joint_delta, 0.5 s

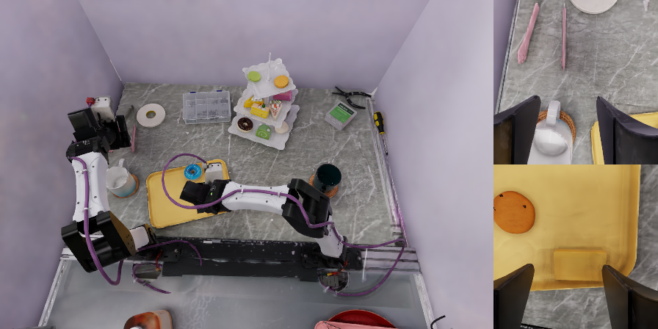R joints 74 117 87 -43 26 60, 164 99 41, 50 12 -86, 19 -98 -3, 72. L joints 24 71 60 -30 11 9, 325 422 195, 76 13 -64, 17 -99 1, 57. Camera -161 -13 972, 46 1 -89, 4 -100 1

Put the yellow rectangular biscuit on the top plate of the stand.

R498514471525499498500 L500500500500500500501
